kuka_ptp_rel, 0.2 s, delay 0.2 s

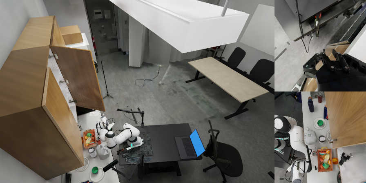R joints 51 69 -77 -136 71 98 -45, 331 -176 6, -27 24 -93, 55 83 6, 37. Camera -3 1060 2001, -6 -74 -67, -100 8 0

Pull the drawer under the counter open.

PTP_REL {A1 -9.65, A2 -0.61, A3 4.20, A4 2.37, A5 5.44, A6 -1.58, A7 -5.35}
GRIP(38.1)
